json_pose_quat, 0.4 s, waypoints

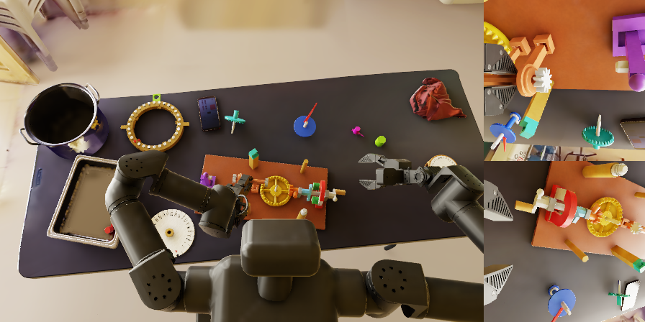R 405 -337 183, 34 44 -83, 92 0 38, 59. L 395 55 112, 64 -35 -69, 70 -10 70, 14. Camera -47 52 1351, 39 2 -92, 1 -100 -2
{"right": {"position": [0.405, -0.337, 0.183], "rotation": [0.024, -0.643, -0.708, -0.290], "gripper": 0.059}, "left": {"position": [0.395, 0.055, 0.112], "rotation": [0.363, 0.723, 0.566, 0.159], "gripper": 0.014}}

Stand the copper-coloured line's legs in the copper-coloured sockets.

{"right": {"rotation": [0.023, -0.644, -0.708, -0.290], "gripper": 0.060}, "left": {"position": [0.396, 0.054, 0.102], "rotation": [0.363, 0.723, 0.566, 0.158], "gripper": 0.000}}
